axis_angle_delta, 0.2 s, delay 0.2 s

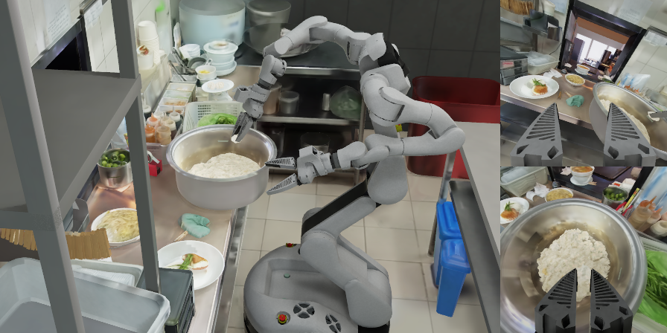R 384 -104 194, 42 25 -87, 51 -86 0, 32. L 218 261 239, 93 0 -36, 13 -94 33, 119. Base. Camera 66 2137 1491, 10 -84 -54, -99 -12 0

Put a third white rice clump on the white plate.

right position: 2.3 -5.0 2.3; rotation: 0.06 -0.03 -1.00 2.1; gripper: 3.1
left position: 0.0 0.0 0.0
base: 0.0 0.0 0.0
